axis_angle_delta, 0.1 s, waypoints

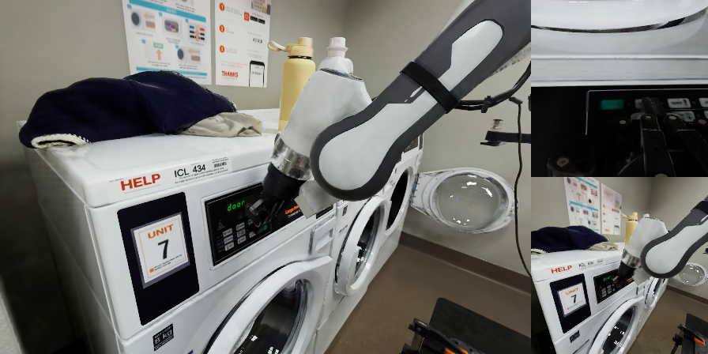R 530 73 -157, 39 5 -92, 0 100 5, 0. Camera 207 445 136, 60 -73 -34, -76 -65 6

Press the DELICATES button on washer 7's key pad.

position: -1.4 0.0 -0.1; rotation: -0.67 -0.74 0.08 0.6
